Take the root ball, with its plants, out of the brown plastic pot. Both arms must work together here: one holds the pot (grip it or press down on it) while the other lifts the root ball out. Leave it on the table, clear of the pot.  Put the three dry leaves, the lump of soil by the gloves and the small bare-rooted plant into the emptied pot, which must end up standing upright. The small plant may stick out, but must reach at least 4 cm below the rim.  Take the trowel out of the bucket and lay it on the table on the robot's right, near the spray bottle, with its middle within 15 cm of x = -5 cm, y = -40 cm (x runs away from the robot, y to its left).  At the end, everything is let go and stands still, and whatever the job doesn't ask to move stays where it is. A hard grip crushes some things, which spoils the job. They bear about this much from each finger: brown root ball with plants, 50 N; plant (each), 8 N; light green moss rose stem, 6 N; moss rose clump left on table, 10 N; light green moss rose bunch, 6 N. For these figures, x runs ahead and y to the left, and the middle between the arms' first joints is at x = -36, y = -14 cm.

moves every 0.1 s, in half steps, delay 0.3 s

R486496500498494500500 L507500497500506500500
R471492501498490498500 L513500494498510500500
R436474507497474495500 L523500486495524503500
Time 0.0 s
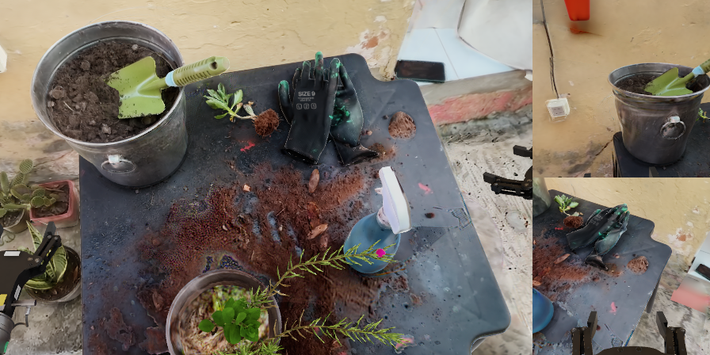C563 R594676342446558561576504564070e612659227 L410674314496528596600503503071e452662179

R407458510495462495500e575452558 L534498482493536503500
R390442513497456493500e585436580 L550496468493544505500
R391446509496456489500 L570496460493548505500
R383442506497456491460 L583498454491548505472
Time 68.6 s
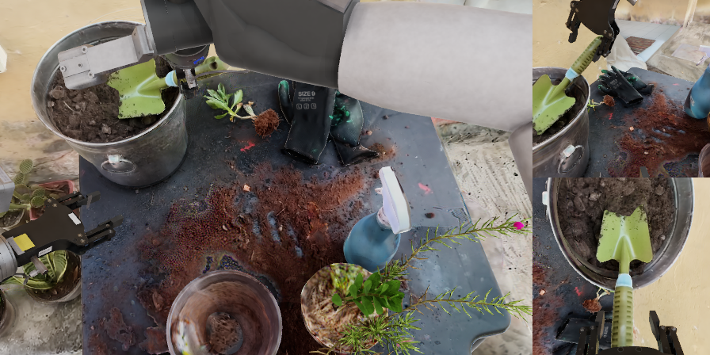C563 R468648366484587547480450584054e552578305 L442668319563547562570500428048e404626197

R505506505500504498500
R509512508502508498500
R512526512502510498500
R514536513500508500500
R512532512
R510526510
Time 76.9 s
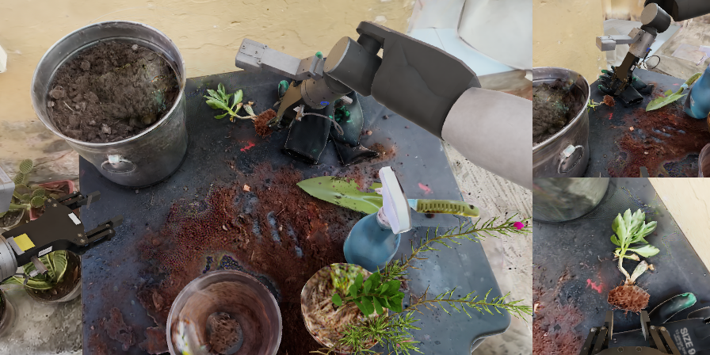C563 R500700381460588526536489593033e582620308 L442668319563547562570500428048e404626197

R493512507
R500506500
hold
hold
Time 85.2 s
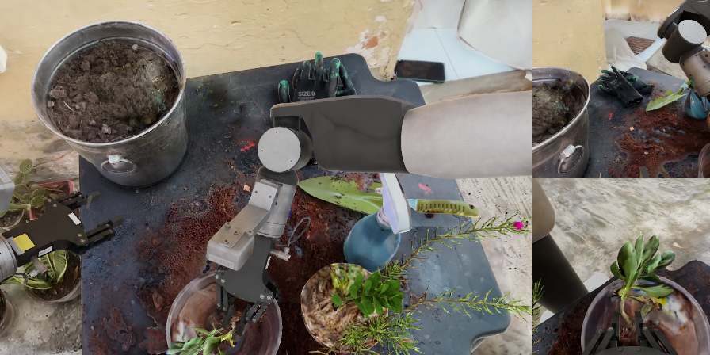C563 R488683277473555421410514540017e572607311 L442668319563547562570500428048e404626197

R501544496
R500532498e480508497
R503524496e482500499
R502514500502500498520
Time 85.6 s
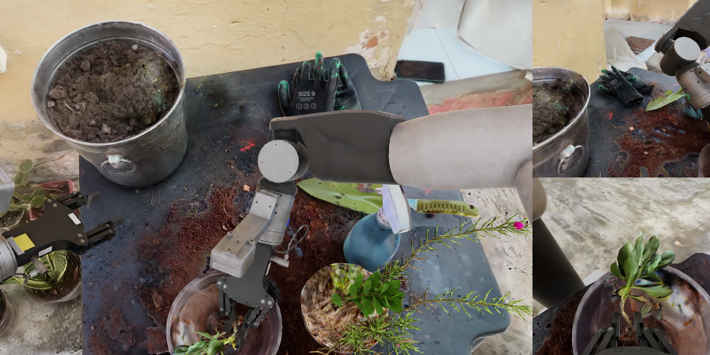C563 R488692277474554420409514539017e569612310 L442668319563547562570500428048e404626197

R500504502502500500520
R500500502500500500513
hold
hold
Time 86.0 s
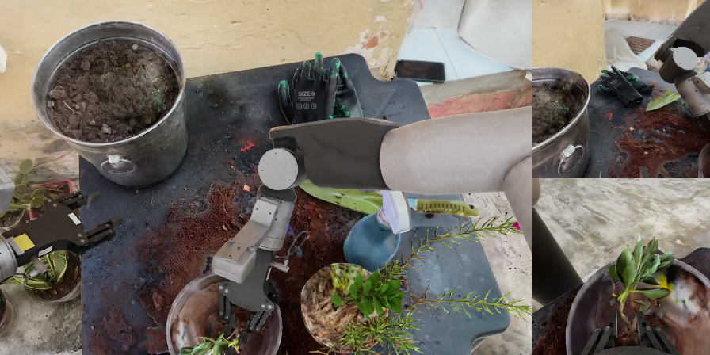C563 R489696277474554420409515539028e567613310 L442668319563547562570500428048e404626197

hold
hold
hold
hold
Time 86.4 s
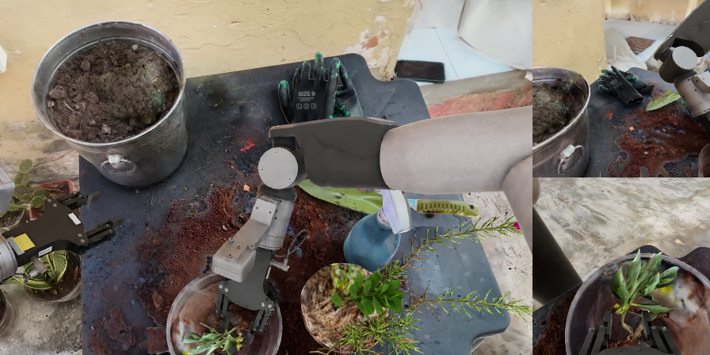C563 R488696277474554420409515539035e567613310 L442668319563547562570500428048e404626197

hold
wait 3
R503490509
R505480517
R507462532
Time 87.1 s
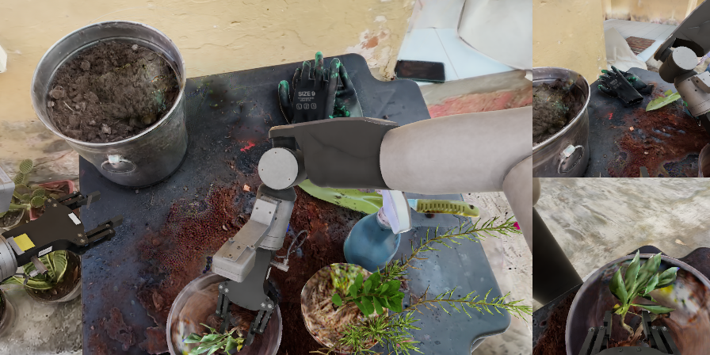C563 R489696277474554420409515539035e567612310 L442668319563547562570500428048e404626197

R509450542
R508432548
R507422550
R505414550
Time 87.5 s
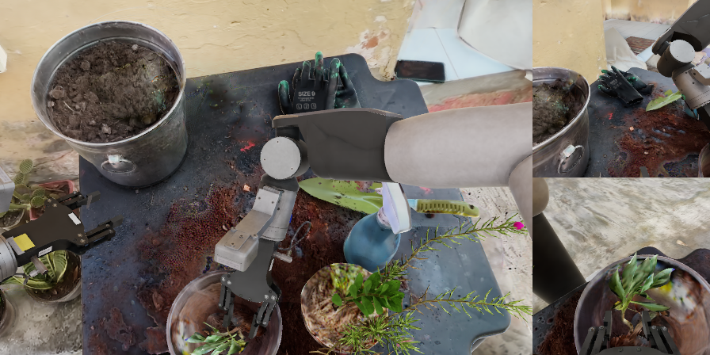C563 R490690281475554419409516539035e568609310 L442668319563547562570500428048e404626197

R504412547e462378495
R506438538
R515468533511496494500
R510484514505496497500
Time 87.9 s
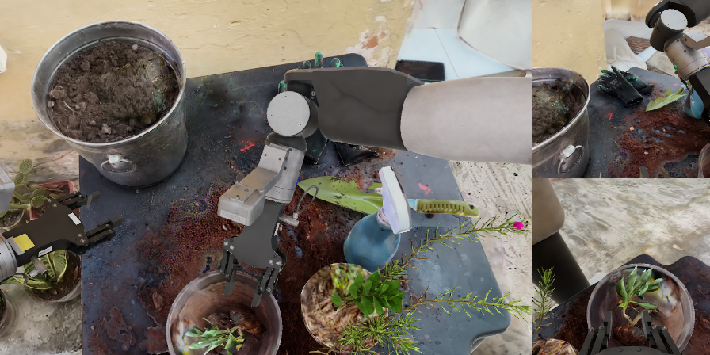C563 R491675288472551419410515540035e569601311 L442668319563547562570500428048e404626197

R505494507
Re506502501
Re510506502
Re510506502
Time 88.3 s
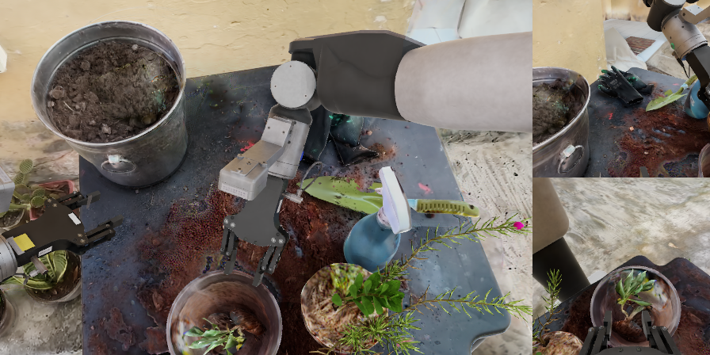C563 R492668293473555421410514540035e562585309 L442668319563547562570500428048e404626197

Re510506502
Re510506504
Re510506504
Re510508504
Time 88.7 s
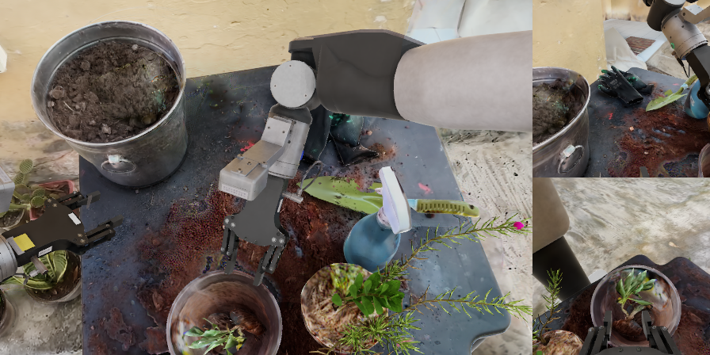C563 R492668293473555421410514540035e562585309 L442668319563547562570500428048e404626197

Re510508504
Re510508504
Re510508504
Re510508504
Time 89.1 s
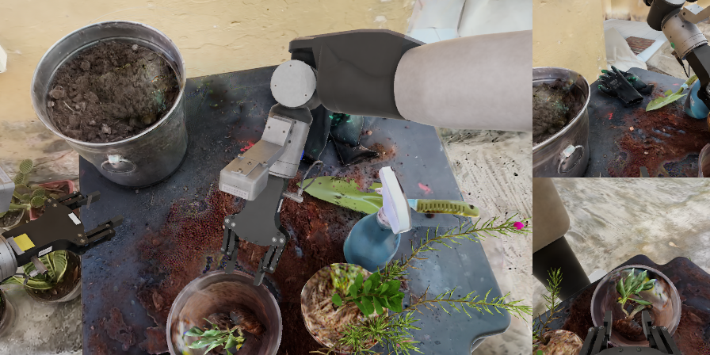C563 R492668293473555421409514540035e562584309 L442668319563547562570500428048e404626197

Re510508504
Re510508504
Re510508504
Re510508504
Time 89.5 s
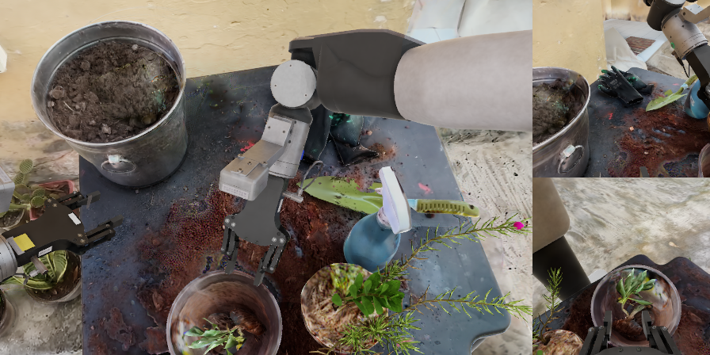C563 R492668293473555421409514540035e562584309 L442668319563547562570500428048e404626197

Re510508504
Re510508504
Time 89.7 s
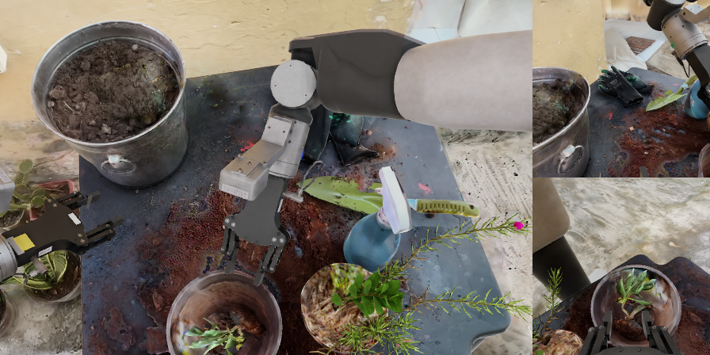C563 R492668293473555421409514540035e562584309 L442668319563547562570500428048e404626197

done
